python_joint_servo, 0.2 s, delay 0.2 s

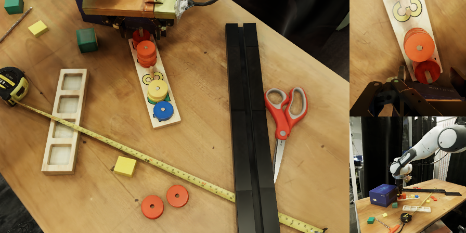R joints -1 42 1 -84 1 126 -34, 717 1 48, -2 0 -100, -56 83 1, 60. Camera 406 -336 568, 35 29 -89, 61 -79 -2
arm.servo_j([-0.009, 0.739, 0.009, -1.469, 0.014, 2.199, -0.601])
arm.gripper.move(0.060)

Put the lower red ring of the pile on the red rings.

arm.servo_j([-0.016, 0.652, 0.006, -1.527, 0.012, 2.183, -0.599])
arm.gripper.move(0.064)
